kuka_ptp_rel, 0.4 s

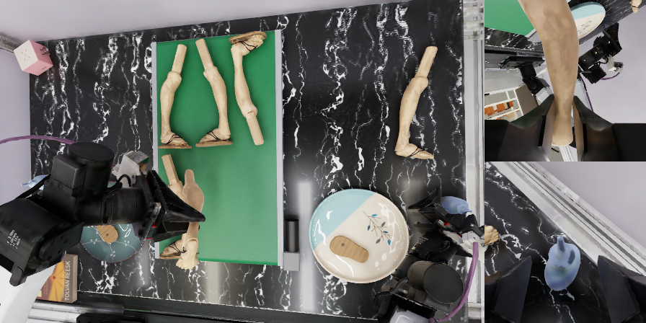R joints -21 109 23 70 19 5, 352 -497 39, 73 -63 -26, -65 -76 0, 76. L joints -27 123 123 -75 38 -80, 349 -10 224, -8 -63 -77, 76 -54 36, 21. Camera 453 -198 705, -1 20 -98, -1 -98 -20

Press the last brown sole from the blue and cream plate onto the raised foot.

R: PTP_REL {A1 4.91, A2 -18.23, A3 -5.25, A4 -18.58, A5 6.87, A6 7.43}
R: GRIP(76.0)
L: GRIP(0.0)
